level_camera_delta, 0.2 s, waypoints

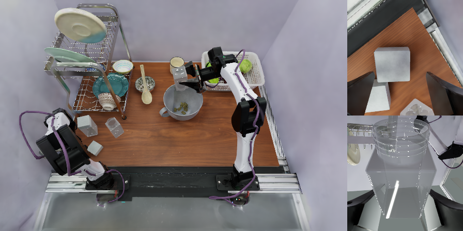R 36 645 546, -96 23 -17, 20 11 -97, 57. L -476 909 308, -30 88 -37, -81 -4 58, 79. Camera 965, 1 88 48, 100 -1 0

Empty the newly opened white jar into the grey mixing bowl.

R476505490537501489459 L509475495502525508501
